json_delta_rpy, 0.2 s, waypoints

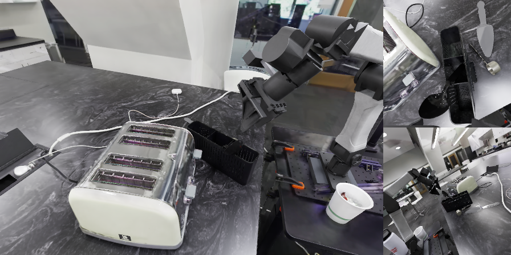R 351 185 214, 56 -10 -82, -52 -82 -26, 73. Camera 393 621 496, 23 -78 -59, -95 -30 3

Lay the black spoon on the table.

{"arm": {"position": {"x": 7.6, "y": 35.9, "z": -20.0}, "rotation": {"roll": 3.6, "pitch": 1.9, "yaw": -14.2}}}
